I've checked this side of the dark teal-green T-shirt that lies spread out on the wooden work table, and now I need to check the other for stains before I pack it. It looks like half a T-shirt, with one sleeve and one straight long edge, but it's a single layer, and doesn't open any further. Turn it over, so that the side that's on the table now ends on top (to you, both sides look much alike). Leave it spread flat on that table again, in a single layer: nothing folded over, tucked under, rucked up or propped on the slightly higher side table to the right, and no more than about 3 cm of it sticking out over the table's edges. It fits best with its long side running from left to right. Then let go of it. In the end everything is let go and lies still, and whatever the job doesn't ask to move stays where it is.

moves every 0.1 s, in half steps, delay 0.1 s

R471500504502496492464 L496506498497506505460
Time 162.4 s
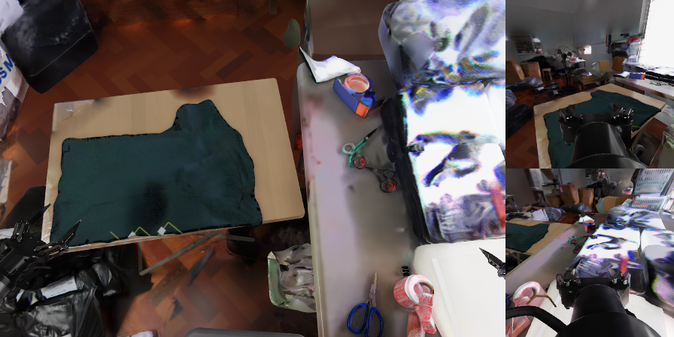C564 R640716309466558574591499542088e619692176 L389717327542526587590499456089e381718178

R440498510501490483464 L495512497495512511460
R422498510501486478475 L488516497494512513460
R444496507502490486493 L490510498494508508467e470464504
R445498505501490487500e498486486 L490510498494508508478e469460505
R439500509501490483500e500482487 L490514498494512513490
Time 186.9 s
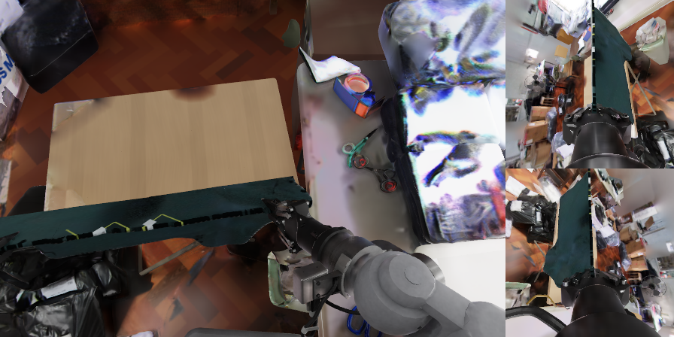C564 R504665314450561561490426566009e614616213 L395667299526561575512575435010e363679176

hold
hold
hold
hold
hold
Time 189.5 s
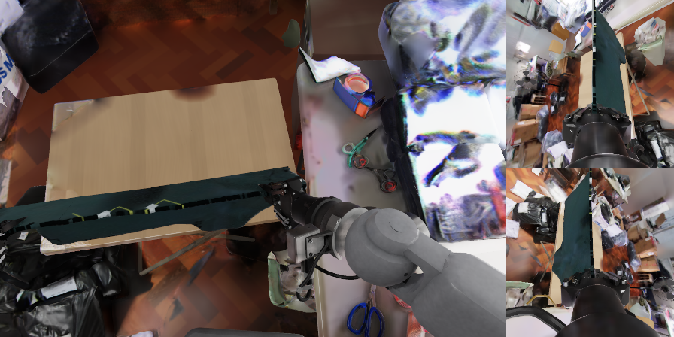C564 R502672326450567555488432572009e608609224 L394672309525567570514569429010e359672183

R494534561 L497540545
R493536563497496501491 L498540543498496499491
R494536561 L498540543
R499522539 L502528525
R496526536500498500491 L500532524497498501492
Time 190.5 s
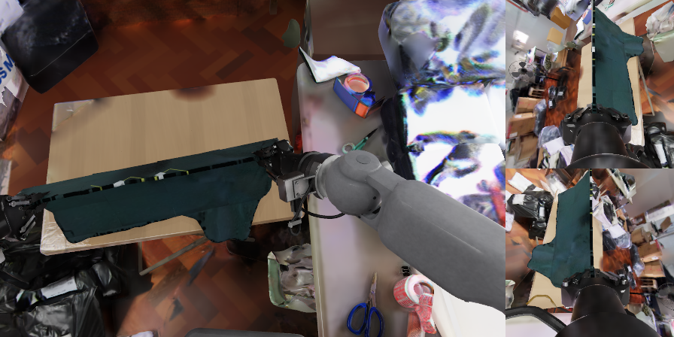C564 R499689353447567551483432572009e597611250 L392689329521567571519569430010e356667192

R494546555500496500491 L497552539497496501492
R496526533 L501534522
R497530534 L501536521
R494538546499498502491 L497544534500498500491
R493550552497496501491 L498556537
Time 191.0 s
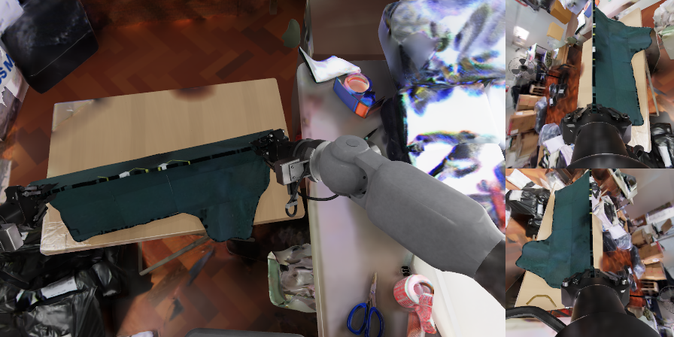C564 R498698363445567550481432571009e593615259 L391698336519567572520569430010e355665196

R497528534 L501538521
R497528534 L501538521498498499492
R495538544502498501491 L500544533
R494552550 L499558535496498500492
R498530532500498500491 L501538521
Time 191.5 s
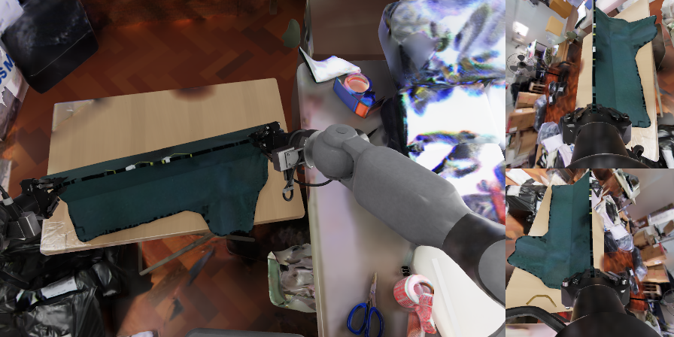C564 R496708374444567548480432571009e587621269 L390708345517567572522569431010e354664203

R498530532 L501538522498498499492
R495538544500498500491 L498546532
R492552549497496501491 L497560534498498499492
R497530534e488536525 L501538521
R498530532e489536524 L502540519498498499492
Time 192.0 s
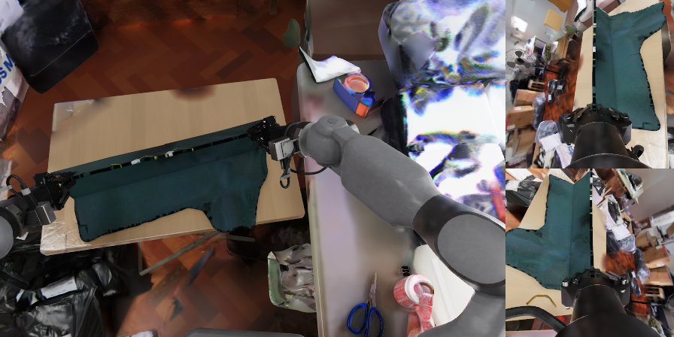C564 R495718384443568546478433571009e581629278 L390718352516567572524568431010e353664211

R496538542 L498548532
R493554548500498500491 L499562535
R496530531 L500540520
R499530530 L501538521498498499492
R497542540 L500548533
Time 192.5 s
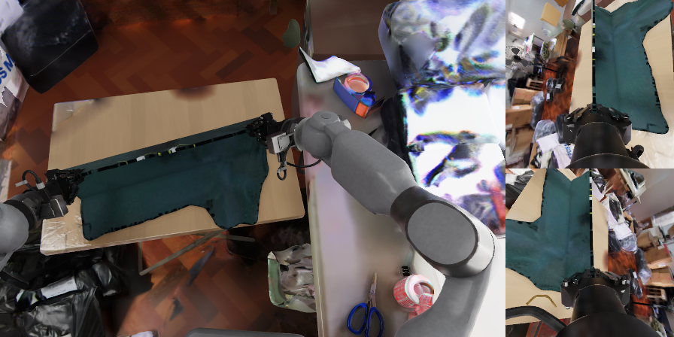C564 R494728393443568546477433570009e575639285 L389728360515567572525568431010e353664219

R495558544500498500491 L499564535
R496560542 L497566534
R499560539e471574524 L500566533
R497552534e475570519 L497558530
R498530523 L500538518e506490534
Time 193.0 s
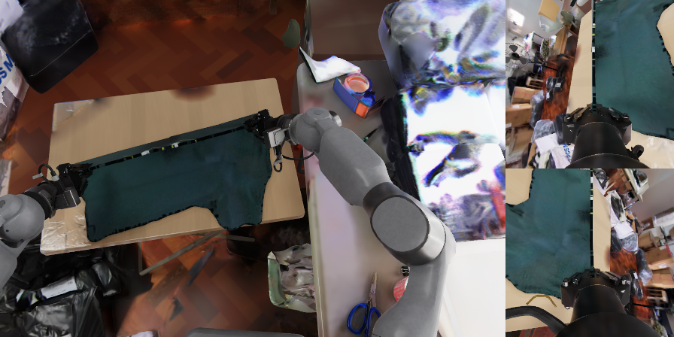C564 R492741404443568546476432570009e567653292 L388742370514567573525569432010e354666230

R498522519 L499530513e506486529
R499522517 L500526513
R500524515 L499528513
R499518513 L499524511
R499512511 L499522506
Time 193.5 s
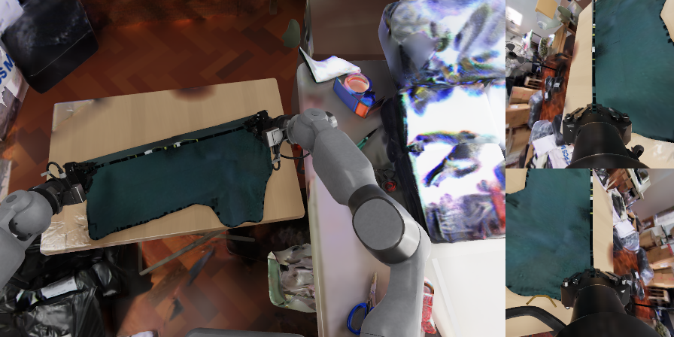C564 R492749408443568546476432570009e562663294 L387749374515567573525568431010e355665237

R500510509e497528501 L500518504
R498510508e497528501 L500518504
R498510508 L502516505
R501510507 L503518504
R500506504 L502514501
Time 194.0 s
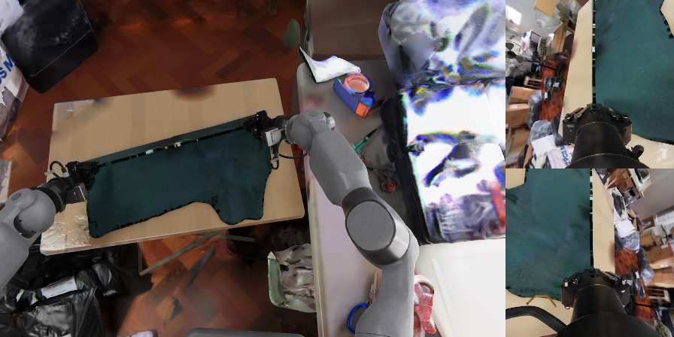C564 R492752410443568546476432570009e560668295 L387752376514567573525568431010e356665240

L501510498e503490508
L502506496e502490505
hold
hold
L504502497
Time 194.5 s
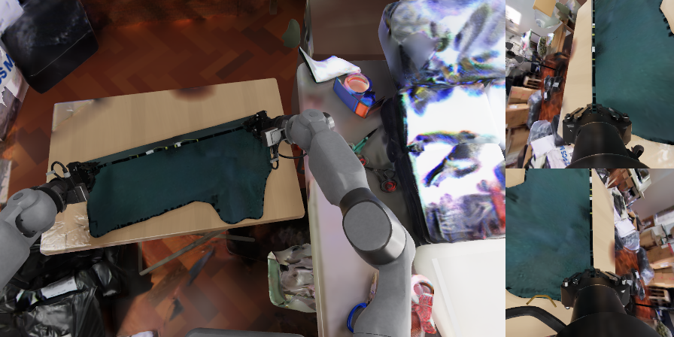C564 R491753411442568546476432570009e560668294 L387753376515567572525568431010e357664241

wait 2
R507490494499500502531 L501498503498500499525
R514482489499500502531 L499496506498500499526
R527466480500500500525 L496490514496498503520
R530456468500498500507 L498488514494496504505
R529458465 L500484518495496502500
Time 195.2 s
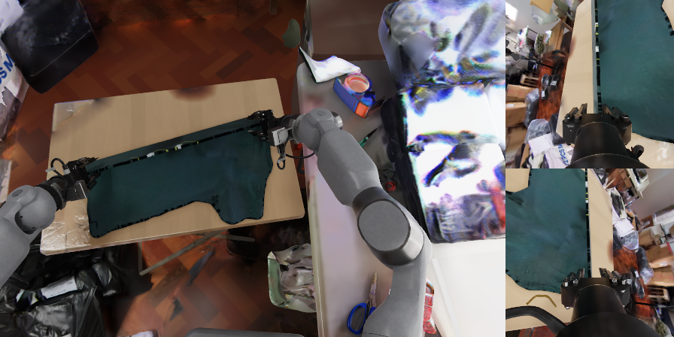C564 R497747408442567546477432570039e566664293 L386753377513570570526566429033e357664243

R526460464 L499484522488496503500
R525456461 L494482526480492504500
R532450464 L496474533480490504500
R529448465e552466469 L494478537478492505500
R527448466e550468468 L493480539475492506500
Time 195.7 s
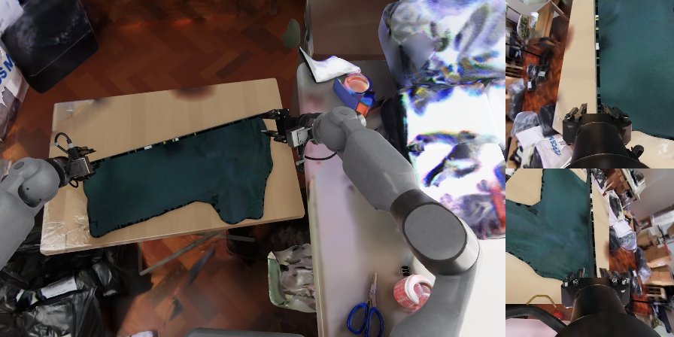C564 R507735400442567546477432570039e580652287 L385751381506581558528554421034e361661253

R521444470 L489480539477492507500
R507466481 L491488524489496504500
R504474486 L488492525493494506500
R506472483 L487498523488494507500
R512464488 L495494529489496508500
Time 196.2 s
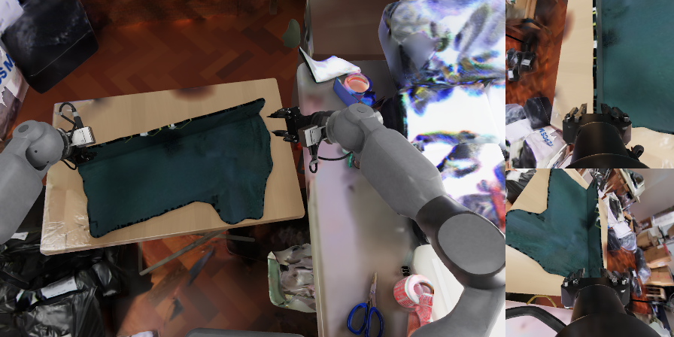C564 R512725395442568546476433570039e588646281 L383748387499589545531543415034e370658267

R506472487 L489494524492496507500
R501482489 L491498515494498504500
R502484492 L493498514496498505500
R501486494 L494500513497498507500
R501486494 L497502512497498507500
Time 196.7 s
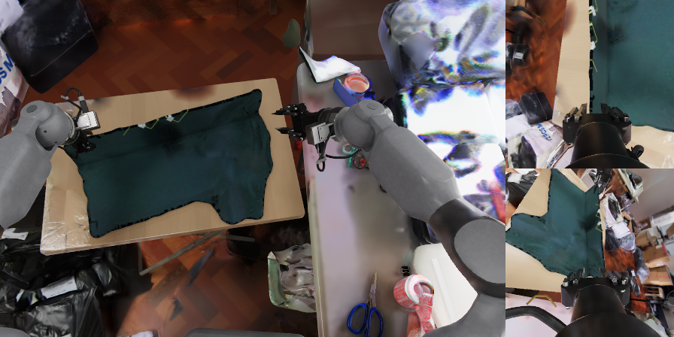C564 R514719393442568546476433570039e591642278 L381747392494592539531539413034e377657275

R499486493 L495502511496498505500
R499484493 L494502513496498505500
R498486495 L496502514497498505500
R497492496 L499502506
R497498496 Le508492506
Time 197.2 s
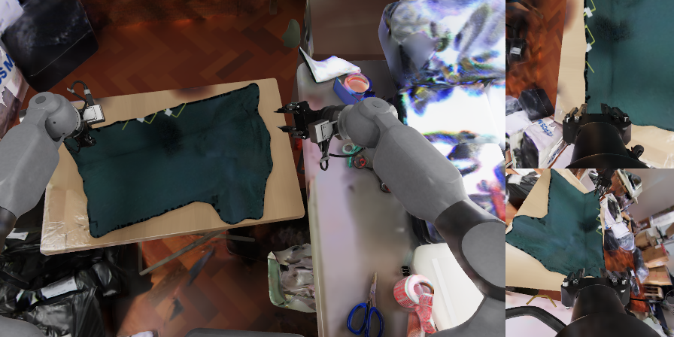C564 R515716392442568546476432570039e592641277 L381747395489592537531538413034e381656280

R496500498 Le506492505
R496500498
R496498498
R495498497
R496500498
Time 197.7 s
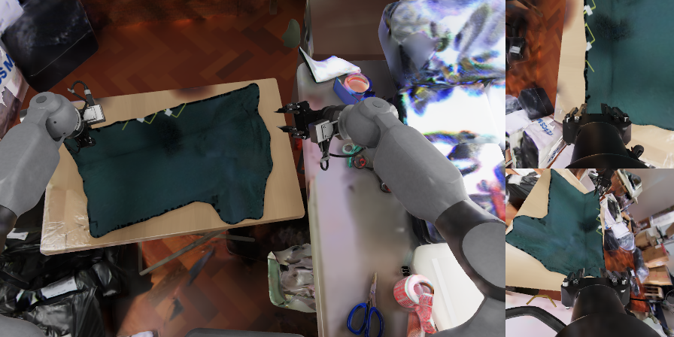C564 R515716392442568546476433570039e592641277 L380747395489593536531538413034e382655280

hold
hold
hold
L501524498498498504540
L500546496497496507540
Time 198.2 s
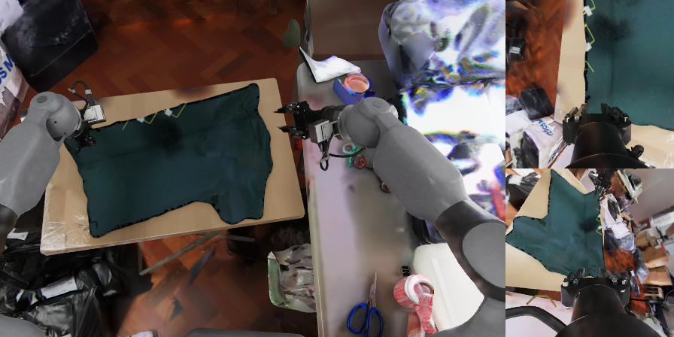C564 R515716392442568546476433570039e592641277 L380748395488592536531538413040e383656281

L499552502494496508538
L495546511492496507519
L492534516494498504508
L490524522
L489510524
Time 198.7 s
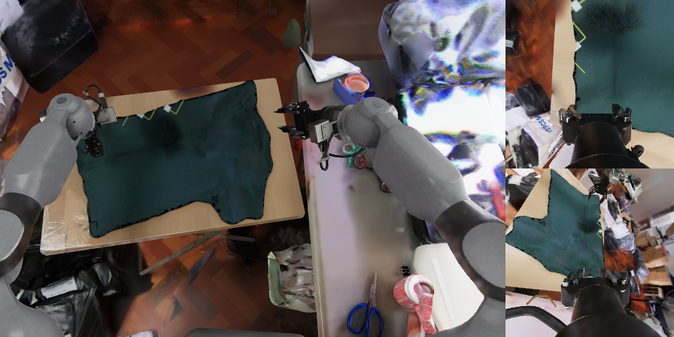C564 R515716392442567546476432570039e592641277 L380757398483593533531537412084e390661287

L487500527
L488492525
L487490523
L496464498502498501500
L504438478504498502500
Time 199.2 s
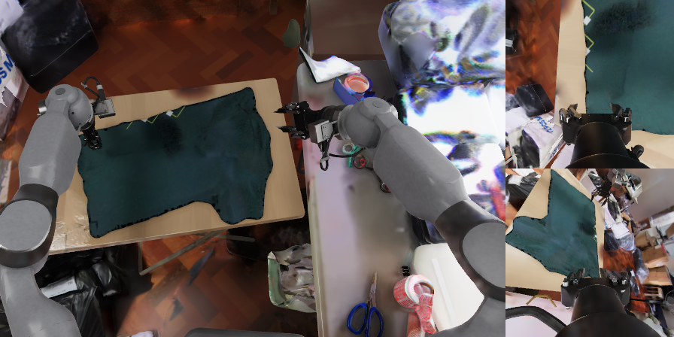C564 R515716392442567546476432570039e592641277 L378756403482593532531536412084e396663291

L518422453508502497500
L528422436508506493500
L534426423508508493500
L536428422511506494500
L526460453508504497500
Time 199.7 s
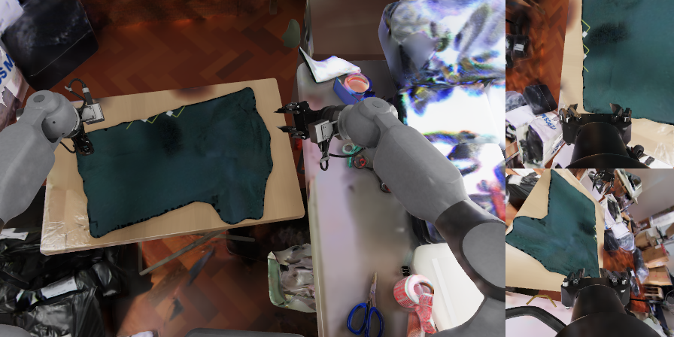C564 R515716392442567546476432570039e592641277 L382736387486591539531542415084e378650275

L514488484e491482482
L504498497e503488499
hold
hold
hold
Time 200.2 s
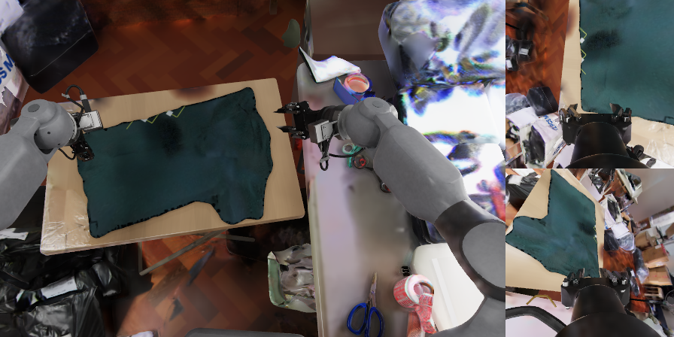C564 R515716392442567546476432570039e592641277 L383735385487590541530543415084e374647269

hold
hold
hold
hold
hold
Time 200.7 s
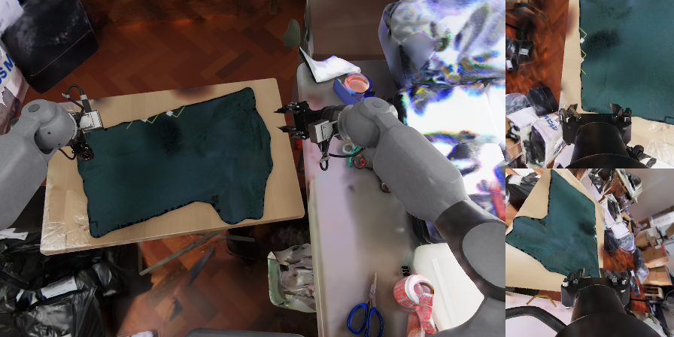C564 R515716392442567546476432570039e592641277 L383735385487590541530543415084e373647269

hold
hold
hold
hold
hold
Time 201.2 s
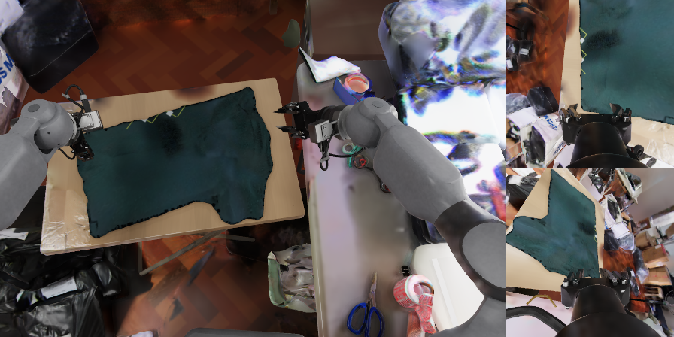C564 R515716392442567546476432570039e592641277 L383734385487590541530543415084e373647269

hold
hold
hold
hold
hold
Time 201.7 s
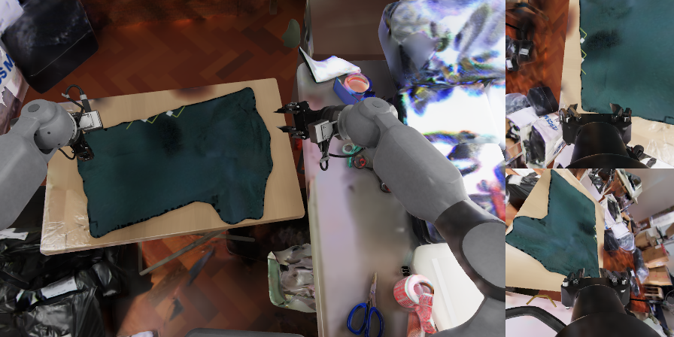C564 R515716392442567546476432570039e592641277 L383734385487590541531543415084e373647269

done
